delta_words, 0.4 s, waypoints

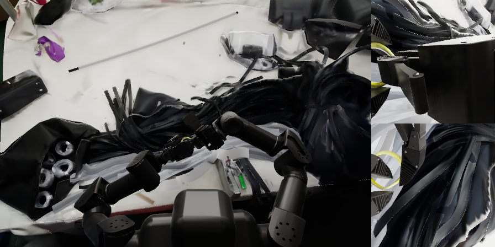R 42 1057 396, -32 91 27, 70 4 71, 19. L 27 1066 386, 53 65 54, 42 35 -84, 64. Camera 1207, 1 91 42, 100 -1 0

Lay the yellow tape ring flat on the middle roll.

R right 6 up 11 near 5 ccw 1 open 3 L tipaway 0 close 11
